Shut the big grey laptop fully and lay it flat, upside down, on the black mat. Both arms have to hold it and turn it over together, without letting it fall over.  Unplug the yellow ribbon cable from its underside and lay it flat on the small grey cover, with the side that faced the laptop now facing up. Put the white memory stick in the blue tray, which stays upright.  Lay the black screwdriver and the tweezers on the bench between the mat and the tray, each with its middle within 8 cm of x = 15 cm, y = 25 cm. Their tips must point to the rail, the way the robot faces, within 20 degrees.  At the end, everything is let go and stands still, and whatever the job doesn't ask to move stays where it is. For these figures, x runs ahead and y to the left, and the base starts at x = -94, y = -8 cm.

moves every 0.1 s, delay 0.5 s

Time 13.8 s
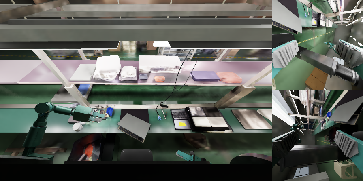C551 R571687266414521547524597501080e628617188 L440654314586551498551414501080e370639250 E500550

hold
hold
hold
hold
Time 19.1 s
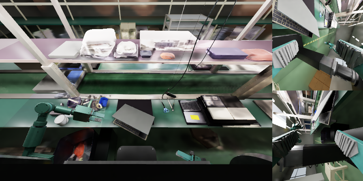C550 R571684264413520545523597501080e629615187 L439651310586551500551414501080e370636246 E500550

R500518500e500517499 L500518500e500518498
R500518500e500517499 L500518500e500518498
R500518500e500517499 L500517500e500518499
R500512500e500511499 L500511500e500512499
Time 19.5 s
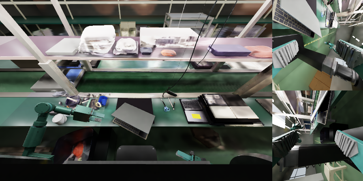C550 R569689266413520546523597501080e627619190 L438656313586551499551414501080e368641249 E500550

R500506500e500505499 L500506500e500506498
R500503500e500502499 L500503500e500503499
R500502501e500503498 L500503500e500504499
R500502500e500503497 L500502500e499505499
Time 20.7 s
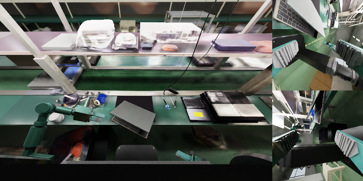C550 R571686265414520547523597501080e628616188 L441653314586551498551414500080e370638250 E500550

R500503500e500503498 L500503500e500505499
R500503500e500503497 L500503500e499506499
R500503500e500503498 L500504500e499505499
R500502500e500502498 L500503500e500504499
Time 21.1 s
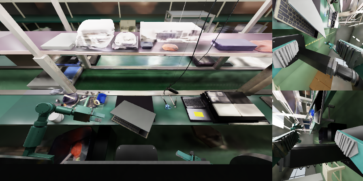C550 R571686265414520547523597501080e628616188 L441653314586551498551414500080e370638250 E500550

R500503500e500503498 L500502500e499505499
R500503500e501503497 L500502500e499506499
R500503500e500503498 L500504500e500504499
Re500501498 Le500502498
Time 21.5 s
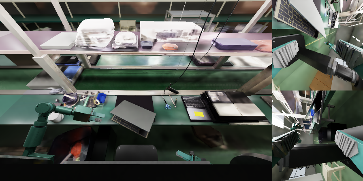C550 R571686265414520547523597501080e628616188 L441653314586551498551414500080e370638250 E500550

Re500501498 Le499502499
Re500500498 Le499502499
Re500500498 Le500502499
Re500500498 Le500502499
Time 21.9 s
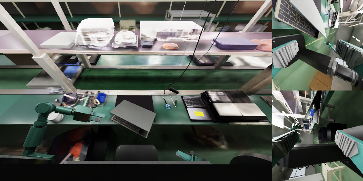C550 R567685266413520546523597501080e625615190 L436652313586551499551414501080e367637249 E500550

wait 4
B505501500
B510501500
B515501500
B518501500
B519501500
B519501500
B519501500
B519501500
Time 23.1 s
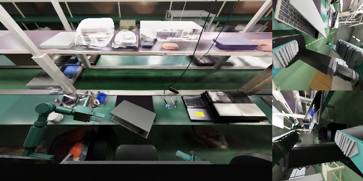C550 R567685267413520546523597501080e625615191 L436652315586551499551414501080e367637250 E500550

B519502500
B519502500
B519502500
B519501500
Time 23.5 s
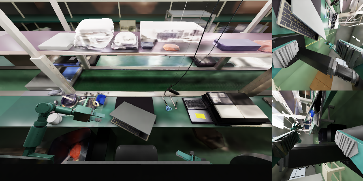C550 R572687267414520546523597501080e629617190 L441654315586551499551414500080e371638251 E500550

B519501500
B519501500
B519501500
B518501500
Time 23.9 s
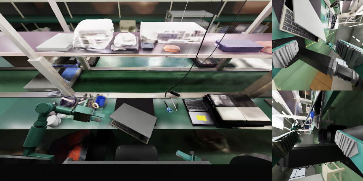C550 R573688271414520546523597501080e630618194 L442655319586551499551414500080e372640254 E500550

B518502500
B518502500
B519502500
B519501500
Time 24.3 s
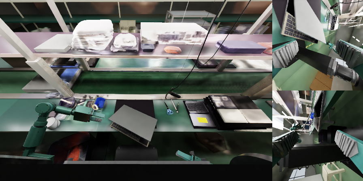C550 R573687269413520545523597501080e632618193 L442655314586551501551414501080e373639249 E500550

B519501500
B519501500
B519501500
B519502500
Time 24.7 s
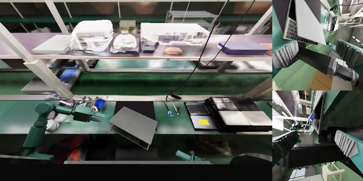C550 R572688268414520546523597501080e630618191 L442655316586551499551414500080e372640252 E500550

B519502500
B519502500
B519501500
B514501500
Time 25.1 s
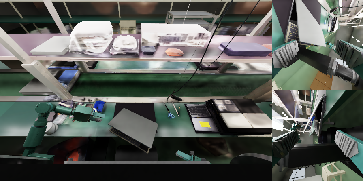C550 R570686266414520546523597501080e628616190 L440653314586551499551414501080e370638249 E500550

B509501500
hold
hold
hold
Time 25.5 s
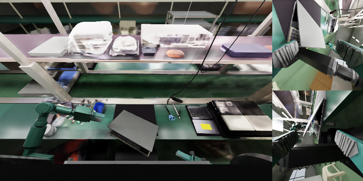C550 R570687269414520546523597501080e627617192 L439654318586551499551414500080e369638253 E500550

hold
R496502500 L509501499
R493504500 L519502498
R488506501499500501500 L535505497
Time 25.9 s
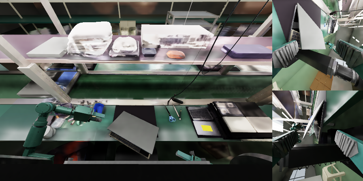C551 R569687265414520546523597501080e627617188 L438654312586551499551414500080e369639248 E500550

R483508502498500502500 L547506496500499501500
R480509502 L552507494
R478509502499500502500 L554509494501500502500
R478509502499500502495 L540515490500500502500
R478510502499500502495 L527520487500500502500
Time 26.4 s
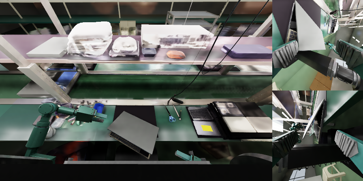C551 R566688265413520546523597500080e625619189 L446656311586551499551414501080e374640247 E500550

R478509502499500502500 L510525485500500503500
R478509503499500502500 L500528484500500504500
R478509502499500502500 L496530486499500505500
R478509502499500502500 L496527490500500505500
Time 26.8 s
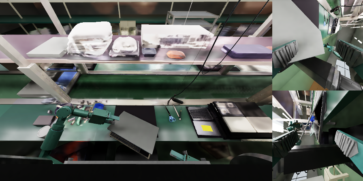C551 R557692266413519545520598498078e620622191 L468660309585553500553415500080e386642244 E500550

R478509502498500502500 L498526492500500504500
R478509503499500502500 L498525493500500504500e493499494
R479509503499500502494 L498523495500500504500e492499496
R481508502499500502494 L498521496500500503500
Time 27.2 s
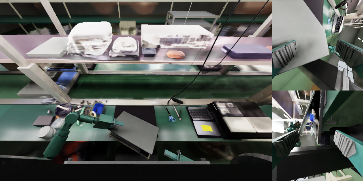C551 R548696266412517545517598497076e614625195 L469672303581558500558419501080e388641237 E500550

R486506501 L499517497
R490504502499500501500 L499514498
R495502501 L500509499
L500505499
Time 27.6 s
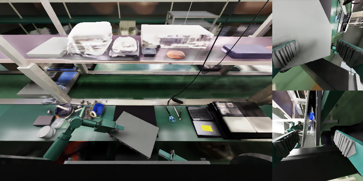C550 R539700267412515545514599494072e609628199 L468682299578563500563422501080e387641234 E500550

L500503499
hold
hold
hold
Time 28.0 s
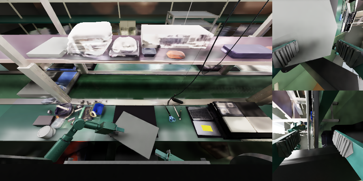C550 R535702268412515545513599494070e606630201 L468688298577564500564423500080e387641233 E500550

R496500502 L500495500
R492500504 L500490500
R486500507501500500495 L498483501
R481499510501500500495 L496478502
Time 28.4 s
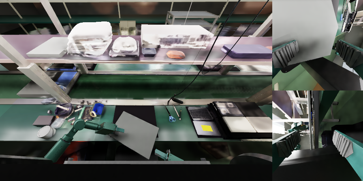C550 R534702268412515545513599494070e605630202 L468689298577564500564423500080e387641233 E500550

R478498511500500500494 L489482505497500499500
R477499512500500500495 L483486508495501498500
R481498510500500501488 L474494512492501496500
R485496508500500501490 L468502514490502494500
R491493505500500500485 L465505516490502494500
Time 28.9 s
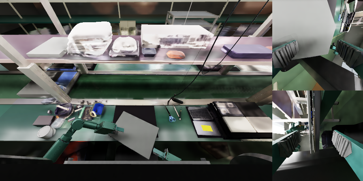C550 R529702270412515545513599494066e602631203 L467682298577564500564423501080e385641234 E500550

R495490502500500500488 L463507519489501494500
R499487500500500500488e511495490 L465507518489501494495
R499484500500500500491e513495489 L467506516490501495495
R499485500500500500490 L476504512493501496500
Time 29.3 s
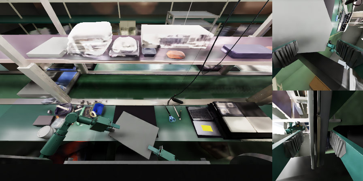C550 R521701274412514545513599493053e599631205 L457679302581559491559420509080e380641242 E500550

R499486500500500500492 L484503508495501497500
R499489499500500501494 L492501504
R499492499 L498500502
R500495500500500500470
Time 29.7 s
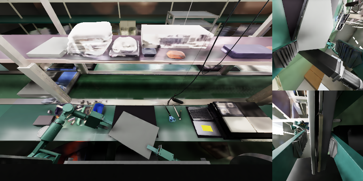C550 R520697275412516545514599493037e600630202 L442683309585549480553418521076e372639254 E500550

R500497500500500500471e505500500
R500499500500500501477
R500500500500500501477
R499500500500500500477
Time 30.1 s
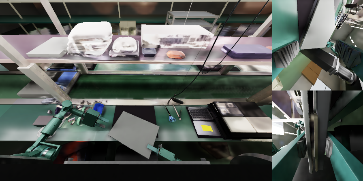C550 R520693275412516545514599493029e602628199 L438683311586546478551417524076e370638260 E500550

hold
hold
hold
hold
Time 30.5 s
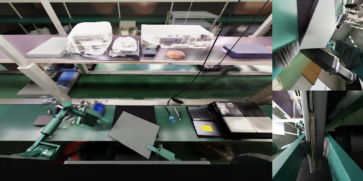C550 R519692275412515545514599494023e603628198 L438683311586546478551417524076e370638260 E500550

R500498500499500501490
R500496500498500501490
R501494502495500502490 L501502500
R501492503493501503490 L502503500
R504489505492500504490 L504504500
R507489508492498504490 L505506500
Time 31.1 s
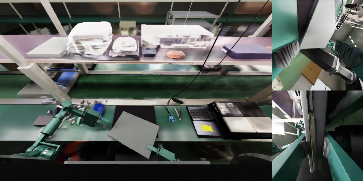C550 R519692275412515545514599493023e603628198 L438683311586546478551417524076e370638260 E500550

R510489511492497504490 L506507499
R512489512492497504490 L506507500
R512489514492497504490 L507508500
R512490514492496503490 L507508500
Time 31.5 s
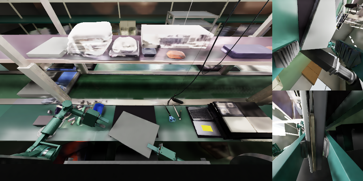C550 R520688276411515543511599487023e607628198 L438684312586546478551417524076e370638260 E500550

R511491514493496503490e526506518 L507508499
R510494512494497502490 L506507500
R507496509496498501490 L505505500
R505498507497498501490 L504504500
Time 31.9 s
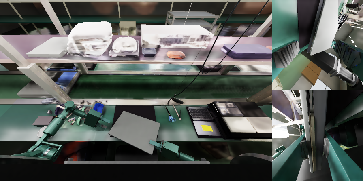C550 R525683281408515537507597477023e616629202 L441687311586546478551417524076e372638261 E500550

R503499504 L502502500
R501500502
hold
hold
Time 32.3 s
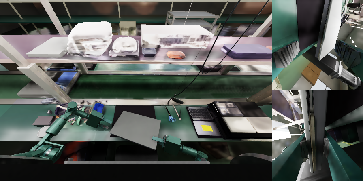C550 R529680285406515531506596471023e624631208 L443690311586546478551417524076e374639261 E500550

L505501499
L510500499
L518499499
L524499498
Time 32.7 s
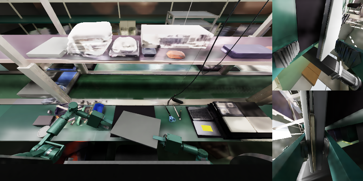C550 R529680286406515530506596471023e626632210 L444690311586546478551417524076e375639261 E500550

L528499497501500500494
L528499498500500500494
L523500498500500500491
L518500498500500500493
L509501498500500500486
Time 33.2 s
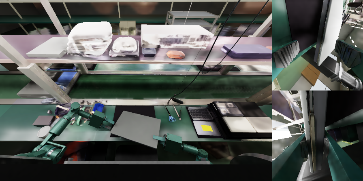C550 R529680286406515530506595471023e626632210 L451690311586546478551417524076e378640261 E500550

L503501499500500500488
L501501500500500500489
L500501500500500500493
hold
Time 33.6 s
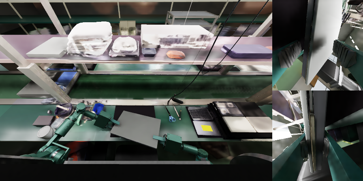C550 R529680286406515530506595470023e626632210 L461690310586546478551417524065e383640260 E500550

hold
hold
hold
R500496501499501500490 L500495501498499498495
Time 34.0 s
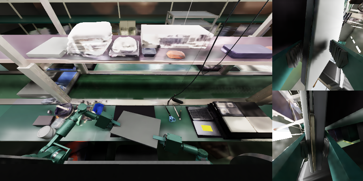C550 R529680286406515530505595469023e626632210 L461691310585547478552418523050e384640260 E500550

R500492502497501501490 L500491502496498496495
R501486504495500503490 L500483504493497494491
R502480506493501504490 L500476505490496492492
R503477508493500504490 L500470506489495491489
R504477509495499504490 L501467506489493491491
R505479512496498505490 L502468506489491492489
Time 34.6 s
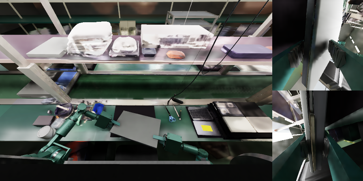C550 R529678287406515531503594465023e627631210 L461689310587544478549417526047e384640261 E500550

R506481513495497506490 L502470506489490493491
R506487516496496505490 L502475506489489493485
R506492518495495505490 L502480506490488493488
R505493523494494506490 L500484507490488497485
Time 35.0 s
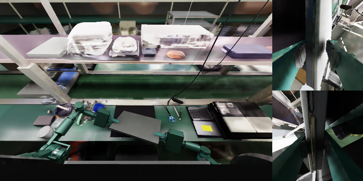C550 R531669290405512530494585448023e632631213 L461678313593530480536417543035e384640260 E500550

R504494526492493506490e504508541 L500485508489488500486
R501491530489492505490 L498486507487490502488
R499488533487491504490 L495485507485491503488
R496485531487491503490 L494484506484491502488
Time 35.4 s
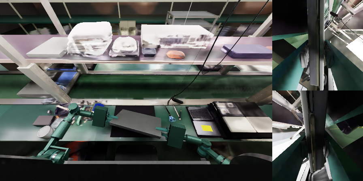C550 R533663298403506525489576436023e637633223 L462667316598519493519424562024e384641254 E500550

R494484527485492502490 L493485504483491501490
R494486520484494501490 L493487502482493501490
R495486515485495501490 L495489500482495501490
R496489507483497501490 L496491498482497500490
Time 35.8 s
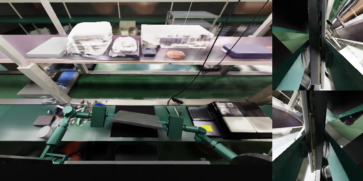C550 R534661309401503512492561421023e639635241 L460662319597522504511439578023e385642247 E500550

R497491502483499501490e501499505 L497492497481499500490
R498493498482500501490e502500499 L498494495480500500490
R498495496482500501490 L499496495480500500490
R498497496481500501490 L499498495479499500490
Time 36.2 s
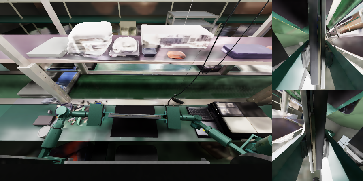C550 R532655318400502501499537407023e641634257 L458656319596526508503464593023e383642245 E500550

R498498496481501501490 L499499495480500500490
R498501498481501500490 L499502496480500500490
R498504499480500500490 L498504498479499500490
R498508502480500501490 L499508501479499500490
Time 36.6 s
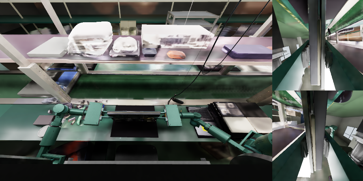C550 R530653316400502500500507400023e642633261 L456654317596528501501493600023e382642248 E500550

R498513505480501501490 L499513503478500500490
R499517510480501500490 L499517507479500500490
R499520514480500500490 L500520511478500500490
R499521517481501501490 L500520515480500500490
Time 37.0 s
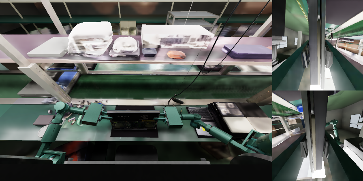C550 R530653314400501499500477403023e643632261 L456654315596527493501524597023e381641253 E500550

R499521519483501501490 L500520517481499500490
R499520519485501499490 L501520516483499501490
R499519519486502498490 L501519515486498502490
R499520518487505496508e489503505 L501519516487496505508
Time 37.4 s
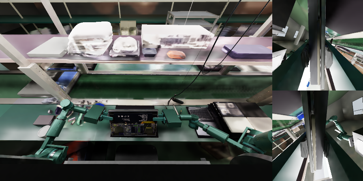C550 R529661317400501499500447415023e640632265 L455662318596524485500553585024e381640260 E500550

R499521516488507494500e496502498 L501520514488494507500
R499522515488508491514 L502520512490493508514
R498520512488507490500 L502521512490493510500
R499521511490506490496 L501522510492494510500
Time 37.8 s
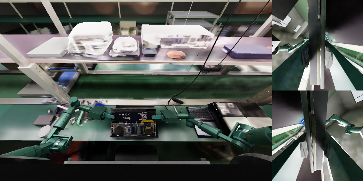C550 R529670324400502500498428430024e635633271 L455670324596520481499571570024e382638270 E500550

R499523510490505489493 L501523509491495510494
R500522509490504488505 L501522507492495511504
R501522510490504488500 L500520507494496511505
R503519508490504488507 L498518506495496511509
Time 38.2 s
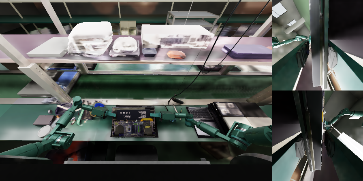C551 R528679332402516511481416449039e634632273 L456679331595530488481581556040e383637274 E500550

R505517507490503488505 L496517507496496512506e509501501
R507516506491502488500 L494515506497497510500e510500502
R508515506491501489500 L493513505496498509500
R507510505495500493500 L494509504497499507500
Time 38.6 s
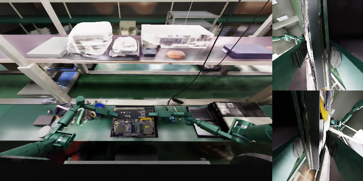C551 R528688336407533514464412468040e637629278 L456689334589544491464583543043e385637275 E500550

R504506503498499496500 L495506504499500504500
R502504501 L497504502
Le506501499
Le506501499
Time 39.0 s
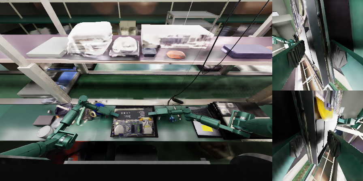C551 R530694338414550510449415487045e639624286 L454695336582557491449579534051e387637275 E500550

hold
hold
hold
R502500500 L498500501
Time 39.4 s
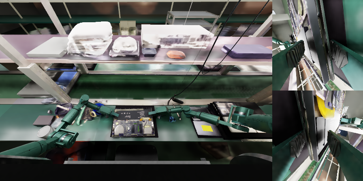C551 R531696339416553509446416491045e639622290 L454696336580559490447579531052e388636277 E500550

R503499500 L497499501
R505498499500500500510 L494499500501500500505
R507497499500500500510 L492498500500500500505
R509498499500500500508e510490507 L491498500499499500505e505501500
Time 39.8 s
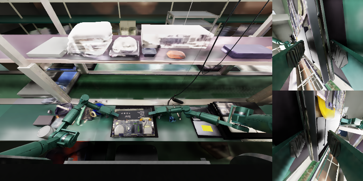C551 R531696339416554509446417490045e639622290 L454696336580559490447579531052e389637277 E500550

R509498500e510489508 L491498500e507501500
R510495499504497499500 L492495497502502499500
R510493495509494499500 L491492494506505499500
R509486488518489498500 L490485487516512498500
